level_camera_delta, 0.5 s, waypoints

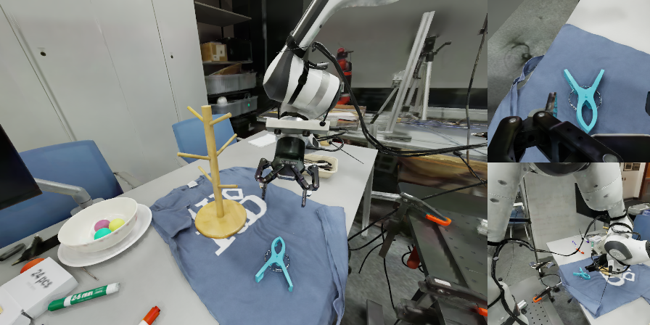R 79 276 327, -25 63 -74, -96 -4 29, 89. Camera 414, -2 45 89, 100 5 0

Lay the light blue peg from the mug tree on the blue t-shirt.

done
